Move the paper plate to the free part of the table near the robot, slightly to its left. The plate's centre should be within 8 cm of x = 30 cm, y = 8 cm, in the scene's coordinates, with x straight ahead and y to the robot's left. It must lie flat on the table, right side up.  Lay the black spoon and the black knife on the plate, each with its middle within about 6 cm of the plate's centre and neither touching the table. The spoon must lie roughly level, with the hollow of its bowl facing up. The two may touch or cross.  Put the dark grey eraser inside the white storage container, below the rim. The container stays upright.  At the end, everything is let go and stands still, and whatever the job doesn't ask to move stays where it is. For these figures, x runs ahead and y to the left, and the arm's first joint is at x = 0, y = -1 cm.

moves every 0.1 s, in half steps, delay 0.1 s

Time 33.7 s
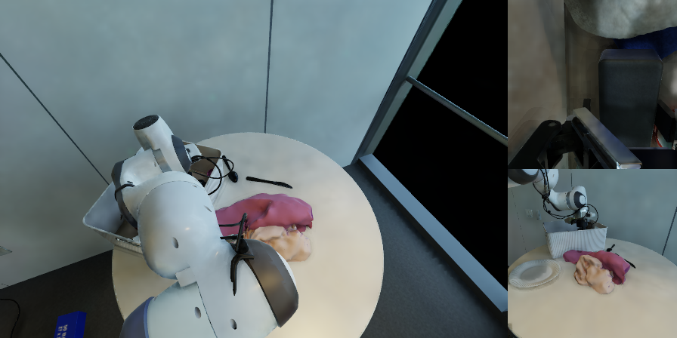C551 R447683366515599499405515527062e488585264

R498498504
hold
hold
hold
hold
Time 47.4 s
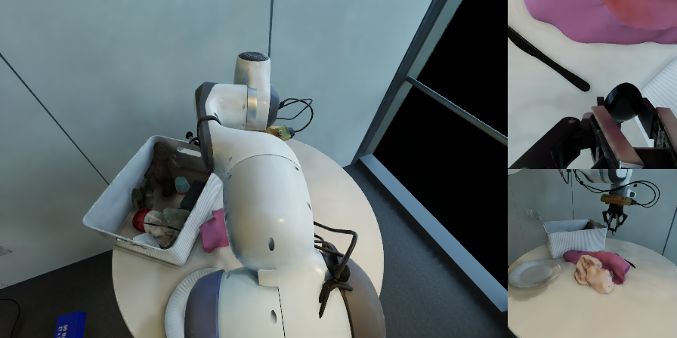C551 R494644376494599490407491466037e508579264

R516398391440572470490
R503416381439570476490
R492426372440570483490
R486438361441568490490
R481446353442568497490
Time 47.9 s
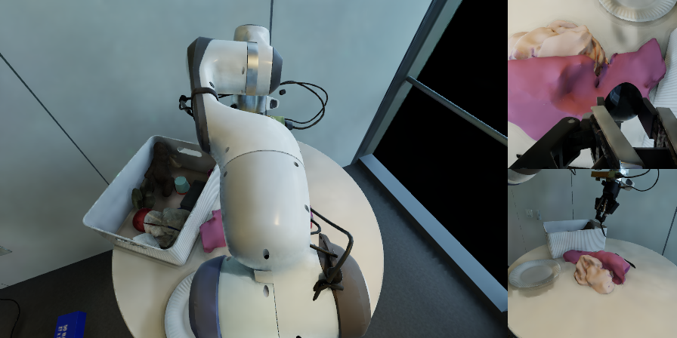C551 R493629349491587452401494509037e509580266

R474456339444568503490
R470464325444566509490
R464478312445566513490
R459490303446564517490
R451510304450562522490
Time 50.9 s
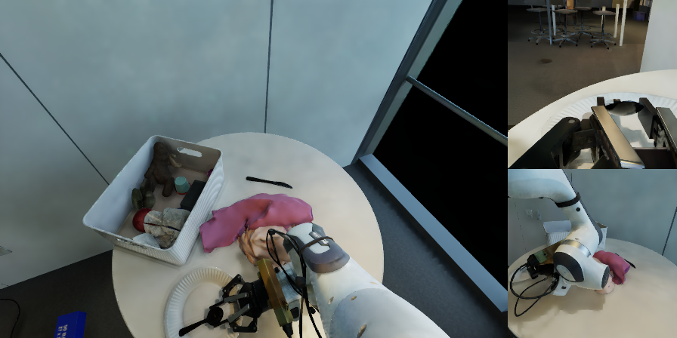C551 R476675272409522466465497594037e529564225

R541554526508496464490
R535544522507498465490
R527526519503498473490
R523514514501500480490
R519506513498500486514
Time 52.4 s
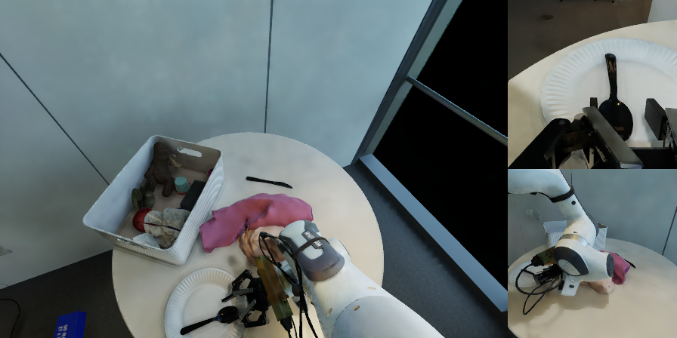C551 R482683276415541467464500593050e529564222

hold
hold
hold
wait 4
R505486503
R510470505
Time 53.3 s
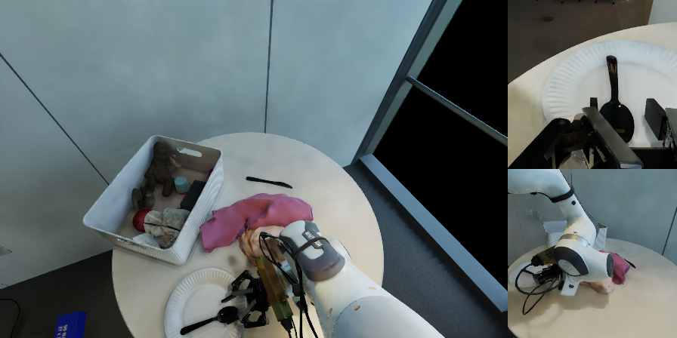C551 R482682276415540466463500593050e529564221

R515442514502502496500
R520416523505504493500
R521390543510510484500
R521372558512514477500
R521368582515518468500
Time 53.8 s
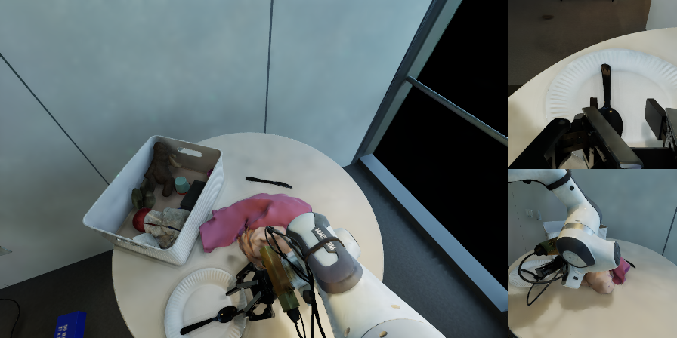C551 R486670281416545469466501594050e531564212

R521370598515520463500
R526390615516520460500
R529412631514520458500
R533440651511522458500
R537458664509522458500
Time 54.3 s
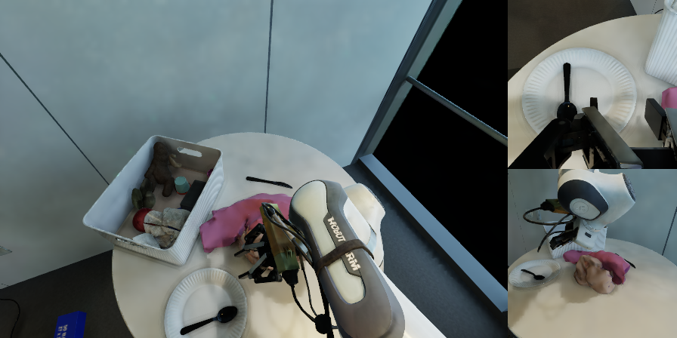C551 R492649301426566484478499598050e530565202

R538478679506520458500
R539492688504520456500
R537508693503518458500
R536518694501518459500
R535530692501518459500
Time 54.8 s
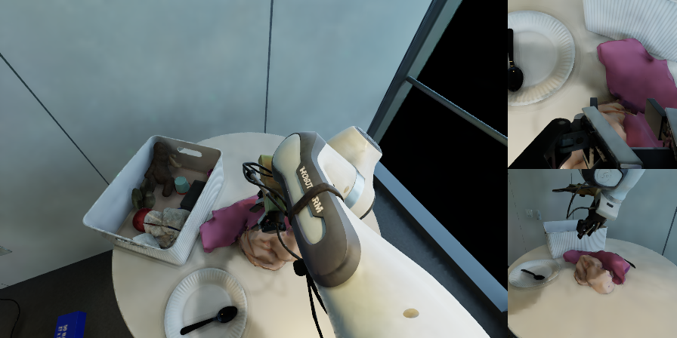C551 R501645331445583496492500600050e526564217

R535538692501518459500
R532550689501518459500
R528558688501518459500
R524572680500518460500
R520580673500518460500
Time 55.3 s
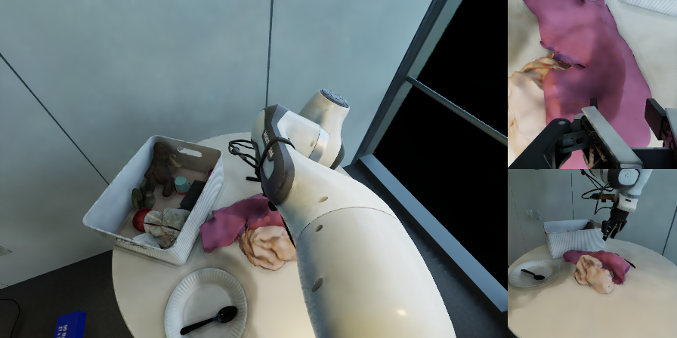C551 R511654361469595501505501600050e521568243

R514590657498518462500
R510594645498516464500
R501592623499514469500
R497586606501512470500
R493570583503510476500
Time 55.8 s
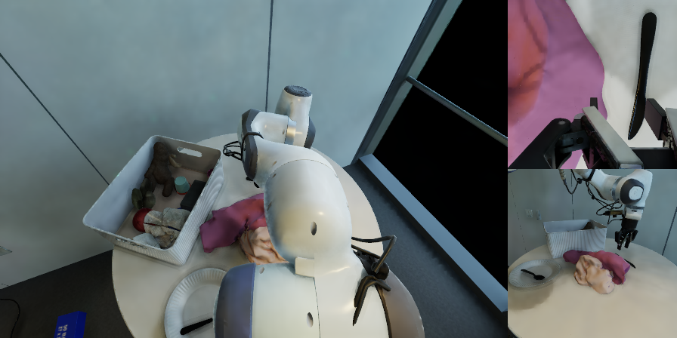C551 R517672381492600498517503599050e516578264

R490554567503508482500
R485528550504504489500
R483510539506500495500
R481498527506498498500
R479494521507498499500
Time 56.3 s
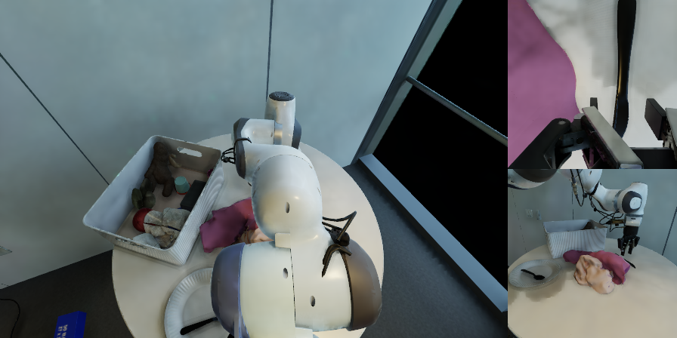C551 R518679387500600498521503598050e513585272

R479494518506498500500
R478496517
R481498514
R485502510
R492504507
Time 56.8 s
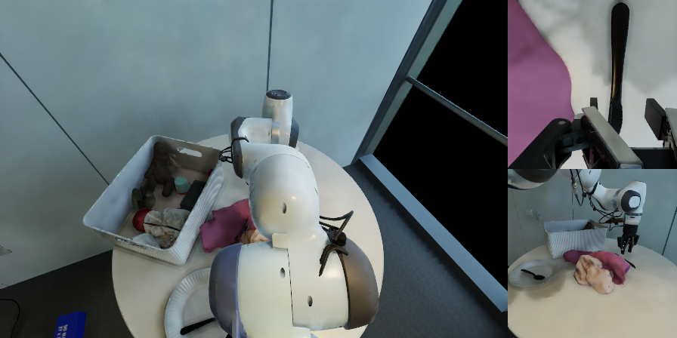C551 R516678389500600499520501598050e512585273

R498504504
hold
hold
hold
hold
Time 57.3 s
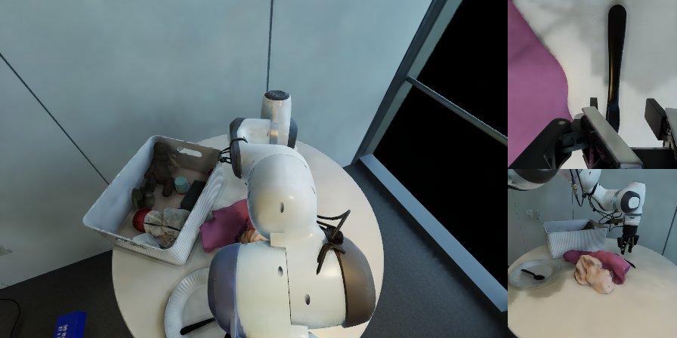C551 R516679390500600500520500598050e512585273

hold
hold
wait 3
R499518498
R499534498500496500500
R499552498
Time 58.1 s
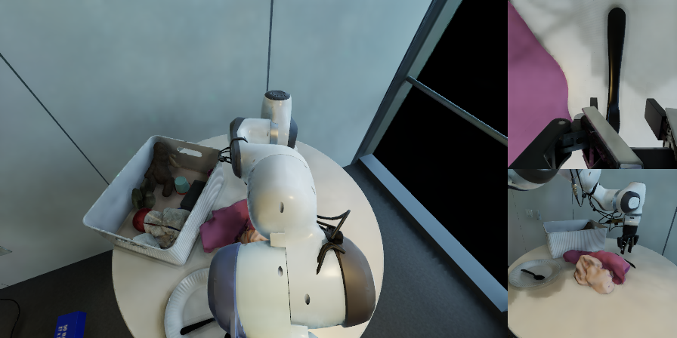C551 R515680390500600500521500598050e512586274

R499566496
R498558494
R498546491
R495530491
R495518491
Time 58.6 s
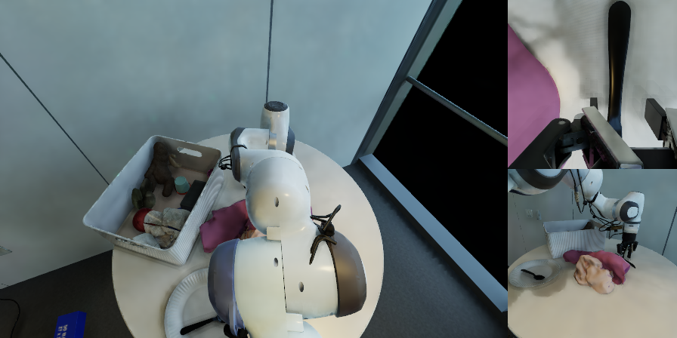C551 R516690390500600500520500598050e511588276

R495512491
R495510491
R495508491
R495508491
R495506491
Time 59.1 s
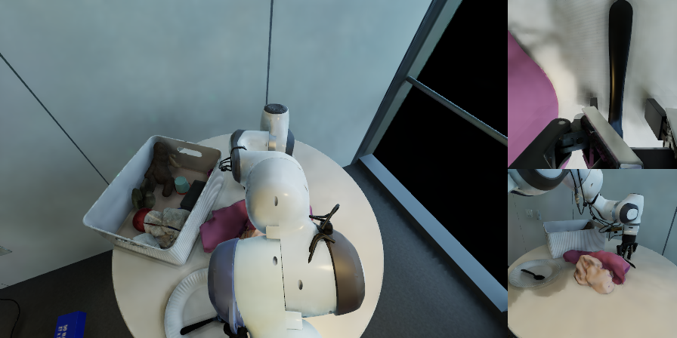C551 R516691390500600500520500598050e511589276

R495506491
R496504490500496500460
R496504490500498500460
R496506490500498500460
R499508490500498500463
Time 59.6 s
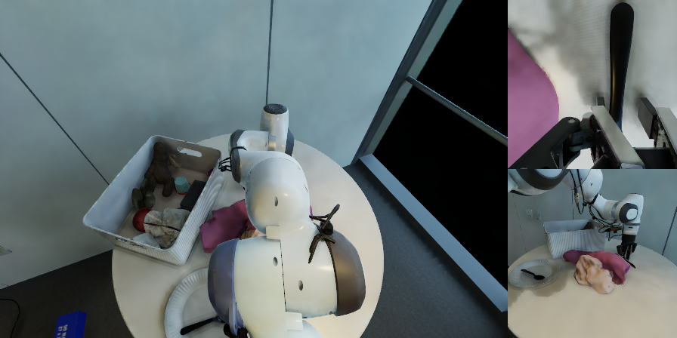C551 R515690390500600500519500598027e511588276

R502510493500498500473
R503510495499500498480
R503510495497500500480
R503510495497500500480
R503510495
R503510495
R503510495
R503510495
R503510495
R503510495
R503510495
R503510495
R503510495
R503510495
R503510495
R503510495
R499496496
R496480495
R488450489497498500490
R481422482497496500490
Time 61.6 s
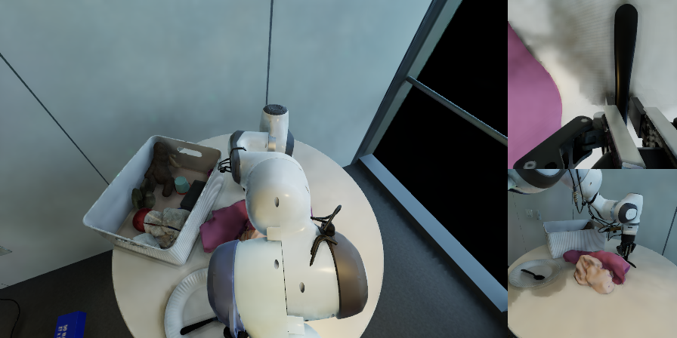C551 R514690390499600501518499598019e511586274

R473382460497490500490
R470354438497486497490
R468346408497484497490
R466350384496482495490
R466366357496480495490
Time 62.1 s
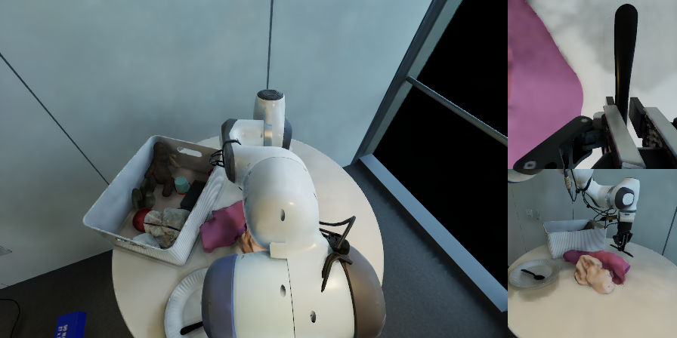C551 R507670382498600502510498599019e512578263

R466380339496480495490
R466398320497480497490
R467410309497480497490
R467428303497480497490
R467440301497482497490
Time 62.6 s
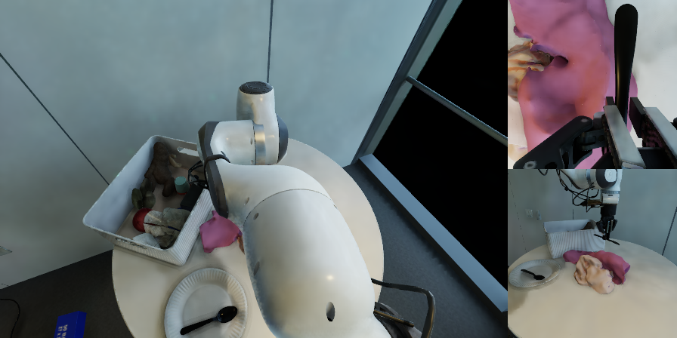C551 R498653355498600501495499600019e517567238

R464458300499482496490
R463472299500484497490
R461490303502484496490
R460502307502486496490
R460520320502486496490
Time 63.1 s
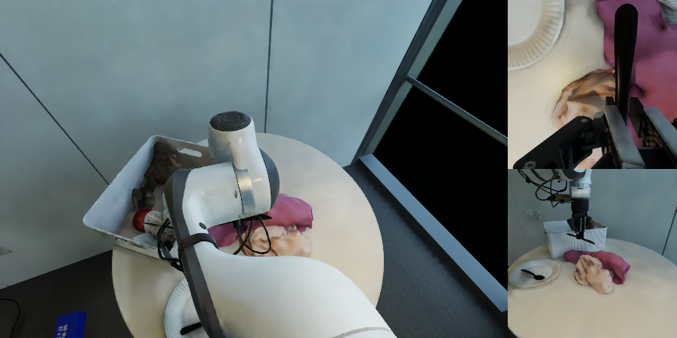C551 R486651321498600499481501598019e526564211

R459532334503486497490
R453548355503486497490
R445562370506488500490
R439572394504490502490
R438578411503490503490
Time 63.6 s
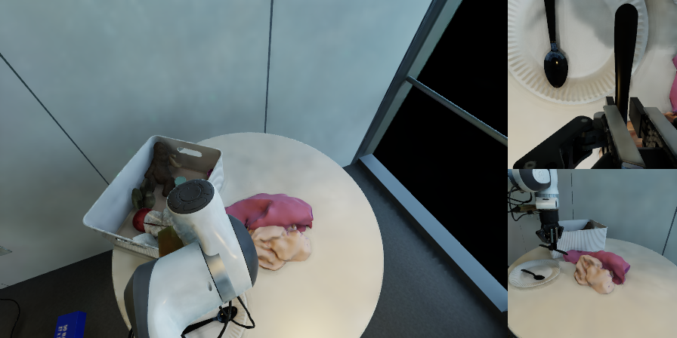C551 R476663292501600499468501595019e533568194

R446572438503492503490
R450566458501494504490
R461558476
R467552489500500503490
R475544498
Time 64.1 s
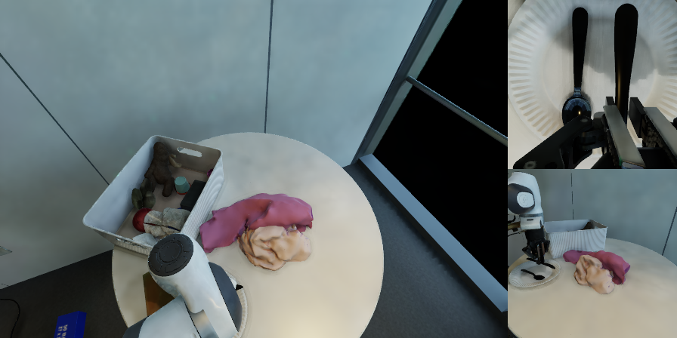C551 R469679282501600501461500592019e534568193

R479538503
R481526506
R480516507
R481504509
R481494509
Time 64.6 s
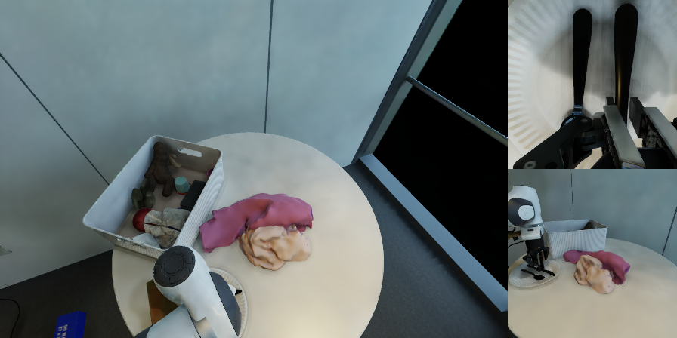C551 R469687282501600501461500592019e531567196

R481488509500506503514
R482488507500506503513
R482488507500504503513
R482488507498504501506
R484488506
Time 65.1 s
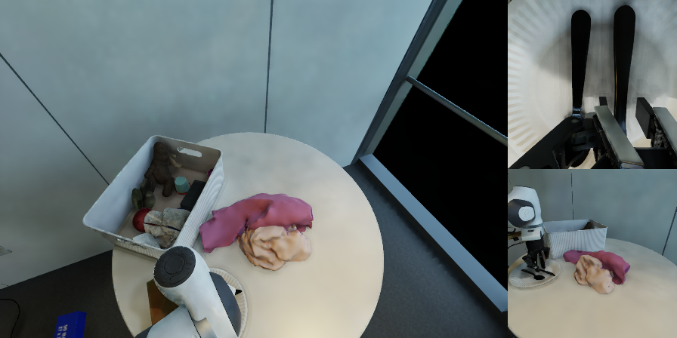C551 R469687282500600501462499592032e531567197

R487488506
R491492505
R497494503
hold
R503498497
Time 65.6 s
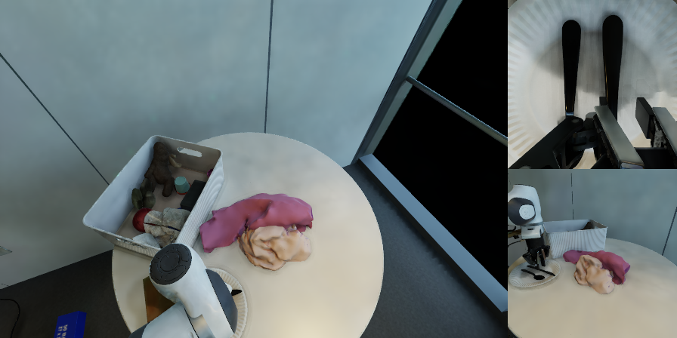C551 R466686283500600501463499593032e531566198

R505498496
R503498497
hold
hold
hold
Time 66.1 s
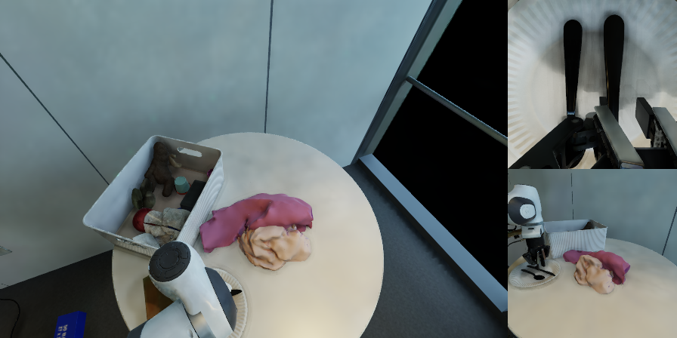C551 R467686283500600500463500593032e531566198

R502478499
R502456499
R502418499
R503390497
R505372493
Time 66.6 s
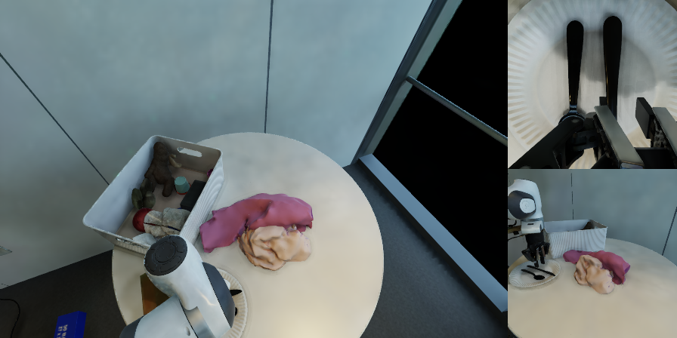C551 R466678283501600498463502593032e533567195

R508366488
R508382485
R507400486
R506440492
R505470496
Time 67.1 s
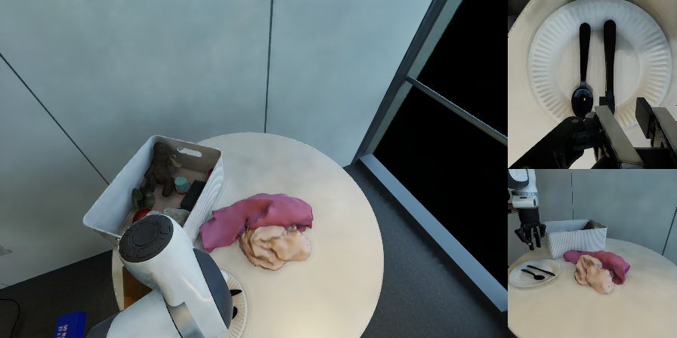C551 R467656281500600500463500593032e538571187

R503492497
hold
hold
hold
hold
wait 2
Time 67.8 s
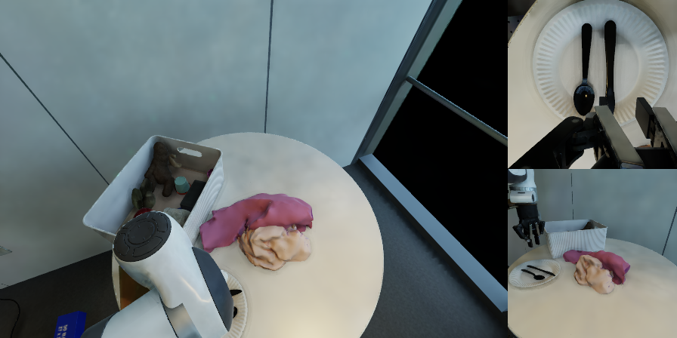C551 R467655281500600500463500593032e538572186

hold
hold
hold
hold
hold
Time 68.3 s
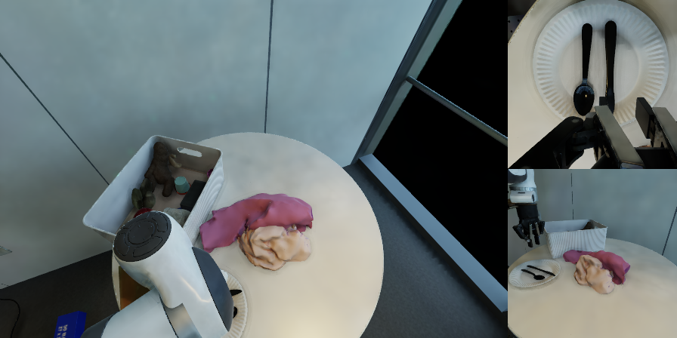C551 R467655281500600500462500593032e538572186

hold
hold
hold
hold
hold
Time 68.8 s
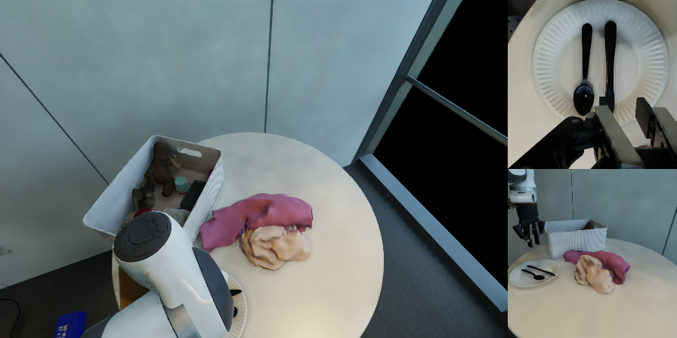C551 R467655281500600500462500593032e538572186

done
